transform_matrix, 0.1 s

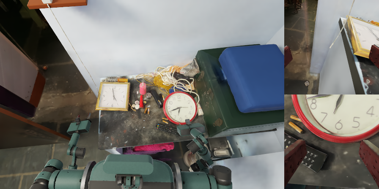R 342 -331 125, 52 8 -85, 17 -99 1, 57. L 412 407 81, 95 -2 -32, 8 -95 30, 86. Camera 47 -48 1179, 45 2 -89, 2 -100 -1
right matrix: 0.838 0.167 0.520 0.342 0.145 -0.986 0.084 -0.331 0.527 0.005 -0.850 0.125; gripper: 0.057
left matrix: 0.316 0.078 0.945 0.412 0.307 -0.951 -0.025 0.407 0.898 0.298 -0.325 0.081; gripper: 0.086

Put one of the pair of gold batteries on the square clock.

right matrix: 0.879 0.236 0.414 0.351 0.214 -0.972 0.100 -0.304 0.426 0.001 -0.905 0.148
left matrix: 0.316 0.077 0.945 0.412 0.307 -0.951 -0.025 0.407 0.897 0.299 -0.325 0.081
